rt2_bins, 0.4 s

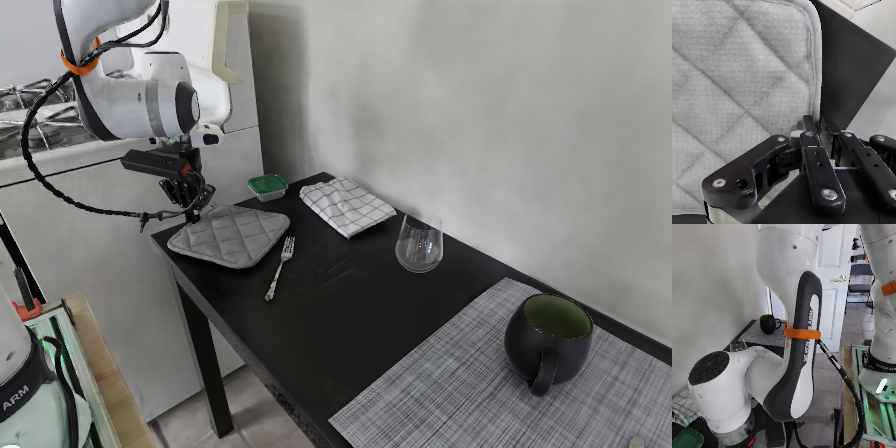R 365 370 27, -3 0 -100, -48 87 1, 8. Camera 109 -438 507, 54 65 -54, 77 -64 0

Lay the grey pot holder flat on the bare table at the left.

0 128 128 128 128 128 128 158
